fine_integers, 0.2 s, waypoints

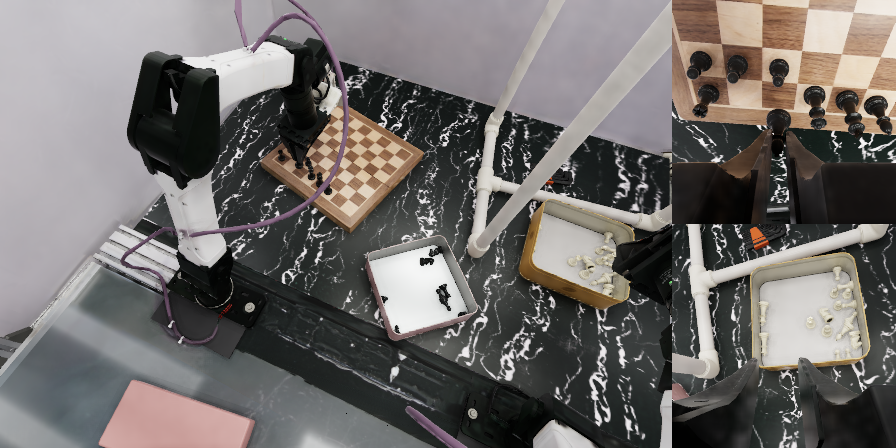R 269 -321 236, 90 -1 -43, -8 -98 -16, 30. L 334 281 84, 16 -2 -99, -21 -98 -1, 10. Camera -120 -10 712, 45 20 -87, 42 -91 1
26867,-32107,23628,-25671,2426,-16293,2953,33411,28118,8418,31082,-3354,2602,975

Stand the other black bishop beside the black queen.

26875,-32094,23657,-25659,2427,-16304,2930,33885,28335,7682,30971,-3411,2911,392
